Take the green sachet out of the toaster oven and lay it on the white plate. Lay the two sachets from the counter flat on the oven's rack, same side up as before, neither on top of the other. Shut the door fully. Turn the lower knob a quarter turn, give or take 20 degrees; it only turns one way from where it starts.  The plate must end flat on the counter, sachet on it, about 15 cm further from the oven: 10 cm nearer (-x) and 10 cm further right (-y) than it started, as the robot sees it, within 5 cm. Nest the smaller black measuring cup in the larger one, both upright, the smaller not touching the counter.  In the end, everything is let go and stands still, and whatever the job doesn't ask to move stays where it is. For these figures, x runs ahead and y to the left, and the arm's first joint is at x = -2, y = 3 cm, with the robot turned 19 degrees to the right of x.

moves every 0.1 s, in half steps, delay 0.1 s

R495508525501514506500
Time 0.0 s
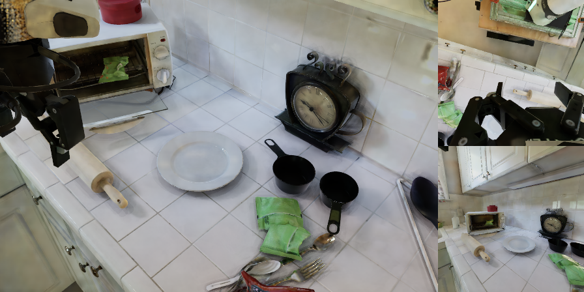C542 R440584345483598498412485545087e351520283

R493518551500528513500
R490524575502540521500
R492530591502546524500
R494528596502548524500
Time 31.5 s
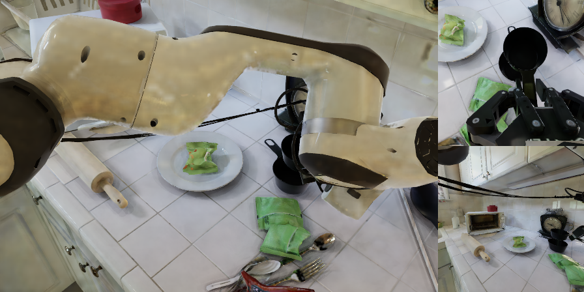C542 R551639389484577562596498527030e444563337

R497510490493498504490
R499506494495500503490
hold
hold
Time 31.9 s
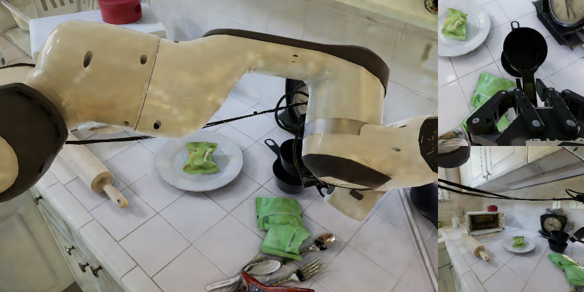C542 R550640387483578560596499529030e444564337

hold
hold
hold
hold
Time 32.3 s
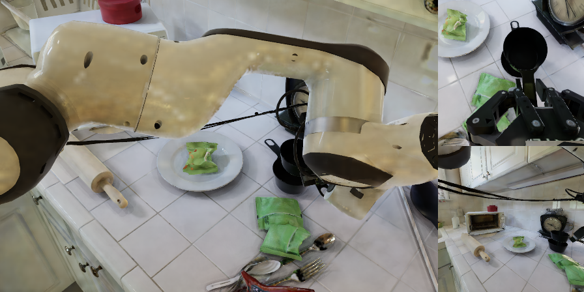C542 R550640388482579559596500528030e445565337

hold
R496522502495500498490
R495538503490500498490
R496540505489500497490
R498546505492502498490
R502546504495502496490
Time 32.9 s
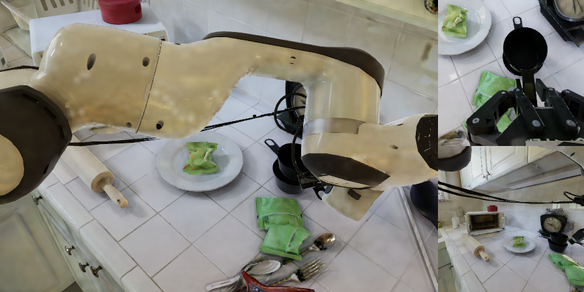C542 R549643387481580557596502529030e445565337

R504542500495502496490
R505538497497502495490
R506532499499502494490
R505528502499502494490
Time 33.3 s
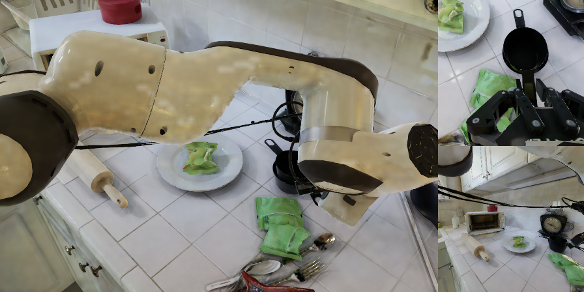C542 R549649388481581556596503529030e445568338

R505526502499500494490
R504526503499500494490
R505524502501500493490
R505520502501500493490
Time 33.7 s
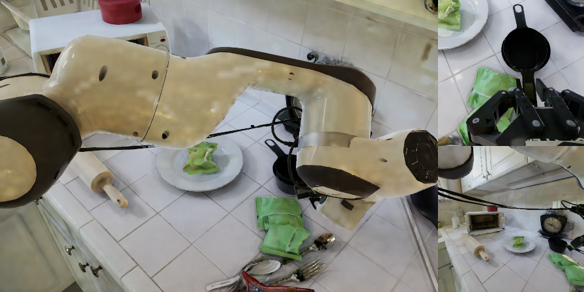C542 R549652388481581555596503528030e445569338

R505514502501500493490
R505508502501498493490
R505506502501498493490
R505506502501498493490
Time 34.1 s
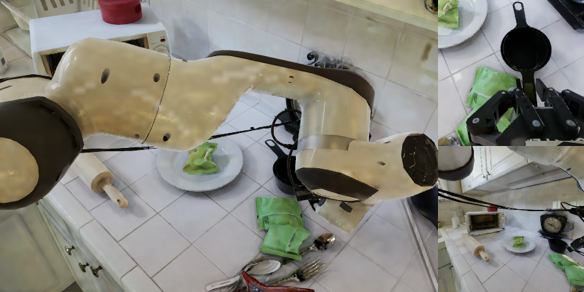C542 R549653388481581555596503528030e446569339

R505506502501498493490
R504506503502498495490
R501504502
R498504501
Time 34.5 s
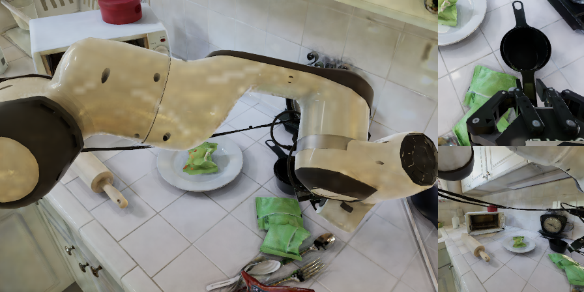C542 R550653388482582555596501529030e445569339

R498504501
R498504501
R498504501
R498504501
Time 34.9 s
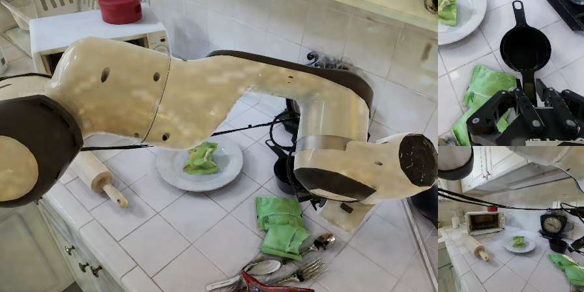C542 R550653388483582555596500529030e445569339

hold
hold
hold
hold
R498502501498500501524
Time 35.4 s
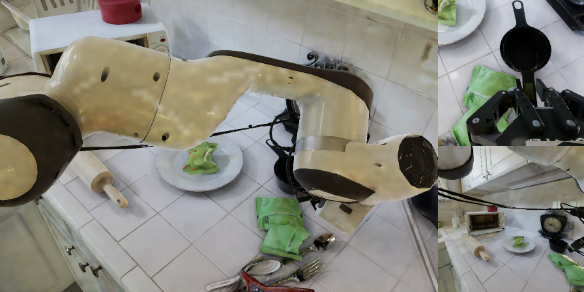C542 R550653388483581556596500528030e445569339

R498502501498500501524
R498502501498500501524
R502498499500500500517
R507490496499500498508
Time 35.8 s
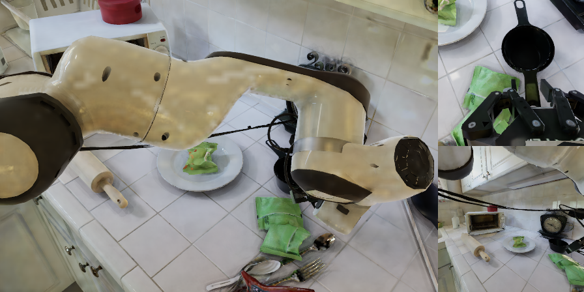C542 R549655389483581555596501529050e445569339

R508488494
R507488496
R504488500
R504490503
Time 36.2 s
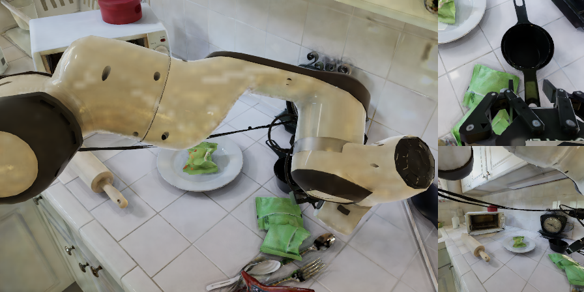C542 R549655388483582555596501528054e445569340

R501492502
R498496501
hold
R500474487
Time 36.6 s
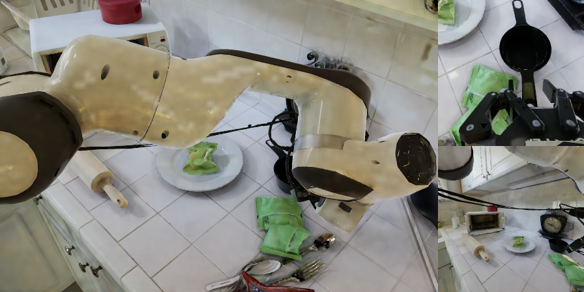C542 R550654388484582555596500529054e445568340

R504448473
R501432459501504502533
R493424449502508504533
R475442441503520505531
R456462435504530507522
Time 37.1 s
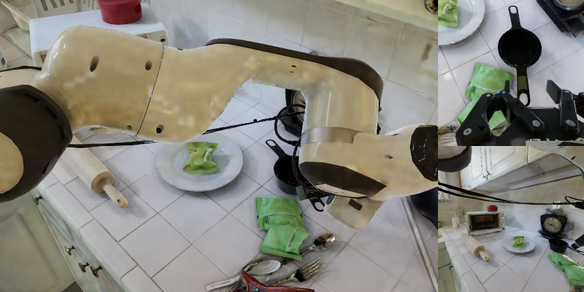C542 R552647384486582556596498527066e445565337

R437482432506542506512
R425496431507550505500
R412502433509554504500
R405502433508556502500
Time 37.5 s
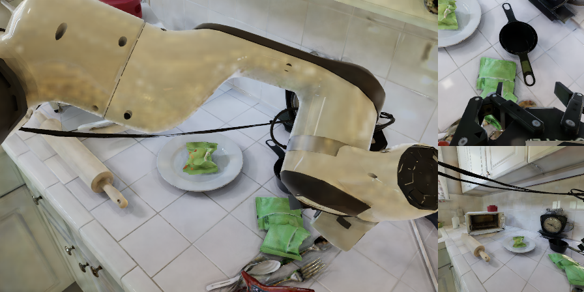C542 R550642372496580559600498508087e438551336

R406500434508552502500
R410498441507546501500
R422496451507540501500
R440494468504528500500
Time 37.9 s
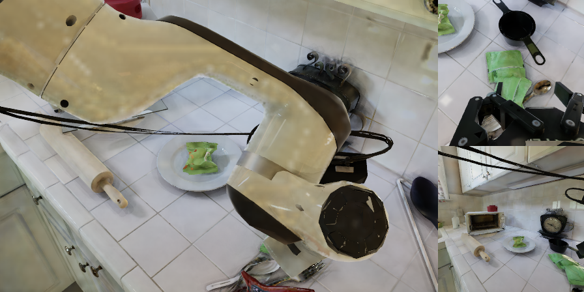C542 R541643362510579561599500484087e428538334

R451494476504522500500
R462496479504520498500
R469496480504518498500
R474498480501516497500
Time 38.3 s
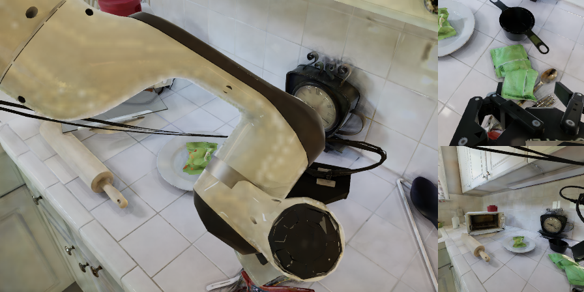C542 R535643358517577561596501473087e423532333

R476496481501516497500
R479494482501514497500
R478494484503514496500
R480494484503514496500
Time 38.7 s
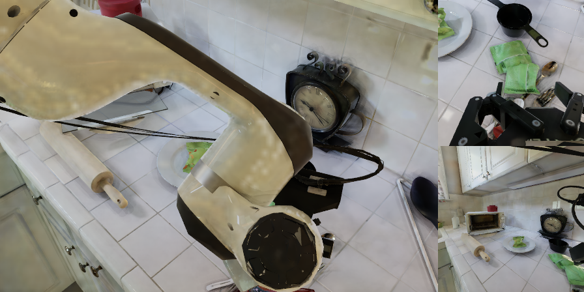C542 R532644356520577560594501466087e420530332

R484494488501510497500
R487494493501506497500
R492494498
R495494498
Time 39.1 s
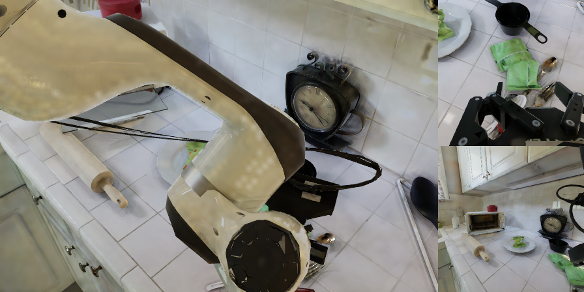C542 R531644354523577560593502463087e419528331

R495494498
R496494497
R496496500
R497496499
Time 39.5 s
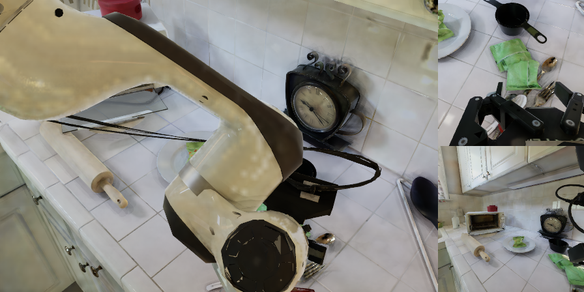C542 R530643354524576560592501462087e418528331

hold
hold
hold
hold
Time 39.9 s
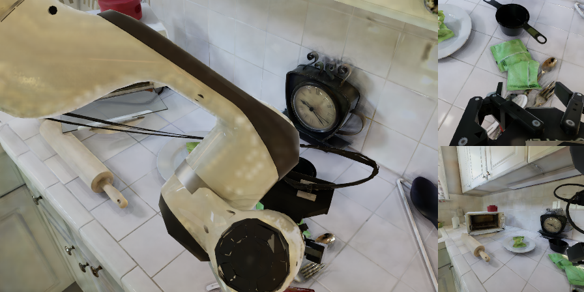C542 R530643354524576560592501462087e417527331

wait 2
R508522516500500500490
R515544533500500500490
R520564546498500501492
R525578550
R528566540
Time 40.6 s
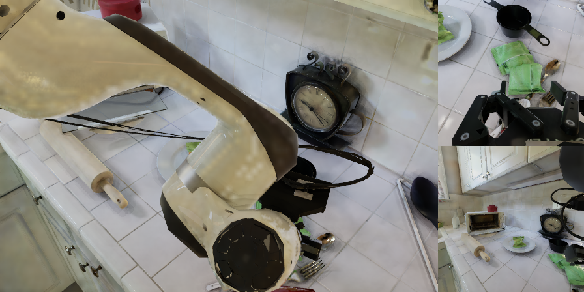C542 R530646358525575561592501461077e418528332

R531560533
R532552526
R532546522
R527538517
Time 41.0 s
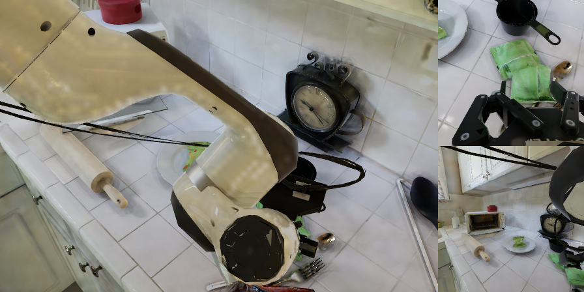C542 R531653363524576560592501461077e422533336

R526536515
R524532515
R523532513
R523532513
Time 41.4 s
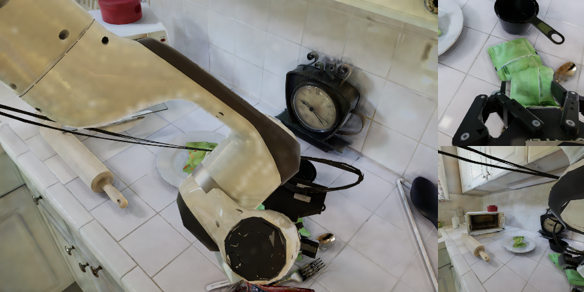C542 R532657364524576560592501461077e424535338

R523532513
R521532514
R519526510
R518522508
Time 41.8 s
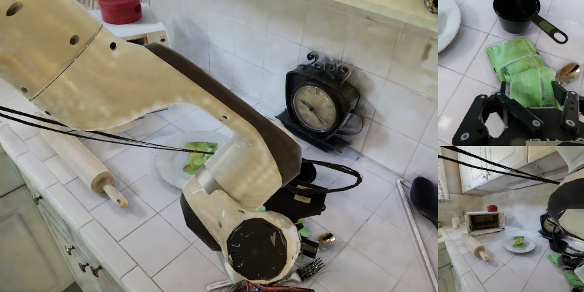C542 R533659366524576560592501461077e426537338

R516518505
R516514505
R515514503
R515514503
R515514503
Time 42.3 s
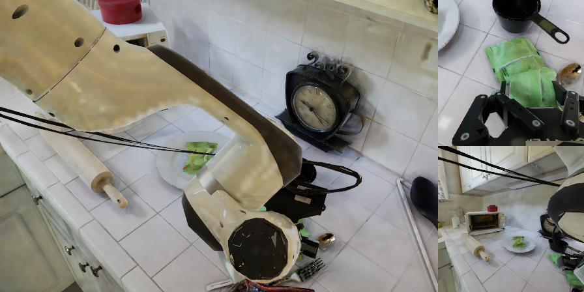C542 R533660366524577560592500462077e426537339

R512510501
R509506500
hold
hold
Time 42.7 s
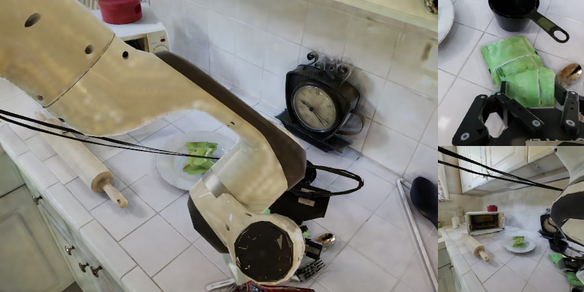C542 R535662367524577559592500462077e428539339

R496496502
R496496500
R496496500
R496496500
R496496500
R496496500
R496496500
R496496500
R496496500500500500460
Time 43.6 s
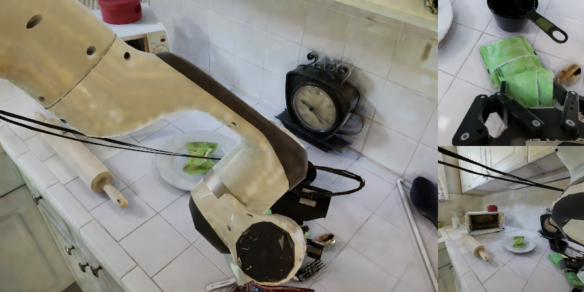C542 R536662367525577559592500462077e428540339

R496496500500500500460
R496496500500500500460
R496498500500500500460
R493502499500500500460
